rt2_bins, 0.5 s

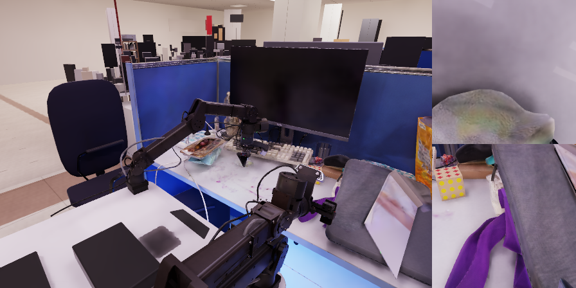R 244 -293 138, 96 3 -27, 3 -100 0, 88. L 463 128 23, -2 1 -100, -88 -47 1, 73. Camera -362 -522 554, 64 66 -39, 72 -70 0

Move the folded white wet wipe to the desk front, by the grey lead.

0 128 128 128 128 128 128 0 122 124 140 128 128 128 73
